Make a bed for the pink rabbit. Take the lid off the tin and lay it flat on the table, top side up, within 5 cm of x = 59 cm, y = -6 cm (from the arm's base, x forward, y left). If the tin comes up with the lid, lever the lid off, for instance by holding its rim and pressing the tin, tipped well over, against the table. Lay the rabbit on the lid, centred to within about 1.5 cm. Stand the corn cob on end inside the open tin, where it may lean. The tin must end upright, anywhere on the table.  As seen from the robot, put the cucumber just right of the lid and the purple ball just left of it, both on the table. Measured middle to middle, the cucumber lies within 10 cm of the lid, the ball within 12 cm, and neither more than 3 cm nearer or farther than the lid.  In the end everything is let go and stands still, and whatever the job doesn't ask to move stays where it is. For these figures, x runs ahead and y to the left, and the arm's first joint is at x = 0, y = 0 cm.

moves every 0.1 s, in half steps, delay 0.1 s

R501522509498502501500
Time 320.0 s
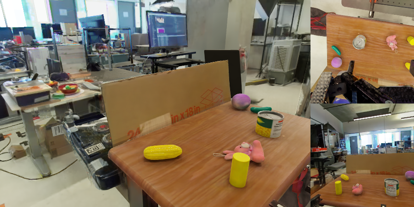C519 R578476349506599515433516427089e641396240

R502544520
R503570532497506502500
R506586540494508502500
R507592546494508502500
R507592549494510502500
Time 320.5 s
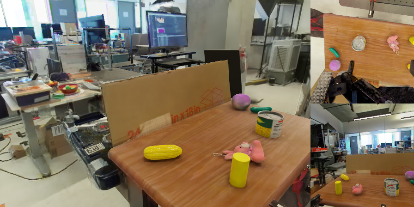C519 R578487353506599513432513428089e638395246

R507592549495510503500
R506590547495510503500
R503564537497508502500
R502564535497508502500
R502566538496508505500
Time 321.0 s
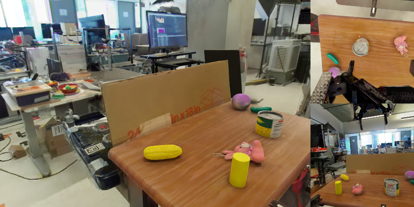C519 R580502360506599509429511430089e631393256

R502576542496510505500
R502560535496508505500
R502566538496508505500
R500568542495508506500
R500576546495508506500
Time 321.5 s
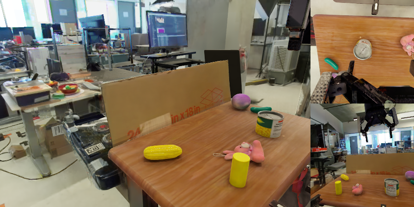C519 R581516365504600507425508434089e625393267

R500558542495504503500
R500564546495504503500
R500568549495504503500
R500578553496506505500
R500560546496504505500
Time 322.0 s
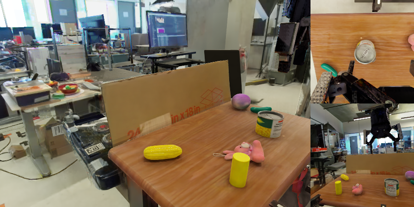C519 R581529370503600504423505437089e618396278

R502562545496504505500
R499556544496504505500
R499552544
R500548542
R499542537498502504500
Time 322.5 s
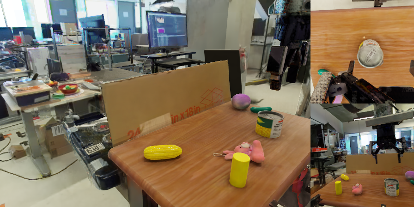C519 R582540376502600502421503439089e613400288

R498526528
R497520527
R497516524
R496516522
R496516522498502504500
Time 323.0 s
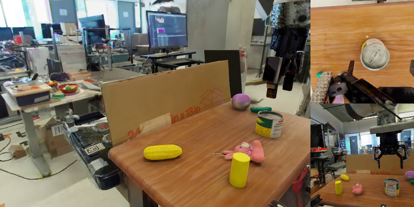C519 R583545378502600501420502440088e610403294

R496518522
R496518522
R495514521
R494508516
R493504515
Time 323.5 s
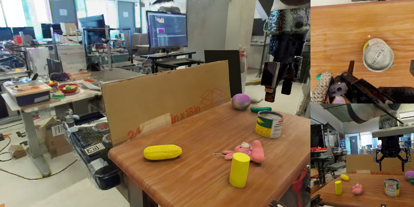C519 R583548380502600499420501441088e609404296

R492500513
R494498512
R494498512
R497498509
R497500507
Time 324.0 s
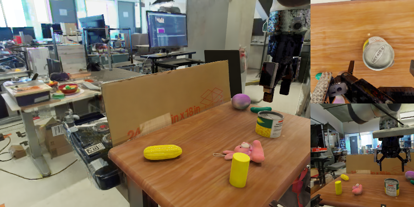C519 R582548381501600500420500440088e609405297

hold
hold
hold
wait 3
R499518498
R499534498
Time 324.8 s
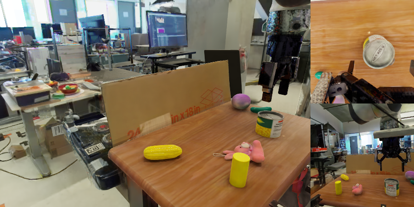C519 R582548381500600500420500440088e608405298

R498540497
R499542498
R499538498
R500532500
R499526503
